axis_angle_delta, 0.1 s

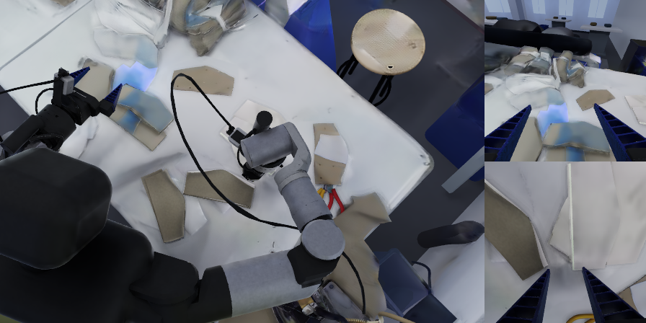R 389 -254 68, 8 16 -98, 93 -36 2, 51. L 441 203 207, 95 -17 -25, -17 -98 5, 103. Camera 60 -322 1274, 26 9 -96, 34 -94 0

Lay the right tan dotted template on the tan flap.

right position: 1.9 -5.1 -0.1; rotation: 0.04 -0.02 -1.00 14.9; gripper: 6.7
